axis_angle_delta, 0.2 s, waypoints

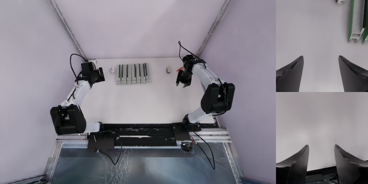R 295 -313 139, 23 -9 -97, -35 -94 0, 45. L 383 316 181, 75 4 -66, 7 -100 2, 59. Camera -145 29 852, 49 -1 -87, -7 -100 -3

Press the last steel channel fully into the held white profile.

right rotation: -0.21 -0.98 -0.04 0.1; gripper: 4.6
left position: -5.9 2.1 -1.0; rotation: 0.04 0.94 -0.35 11.1; gripper: 6.0
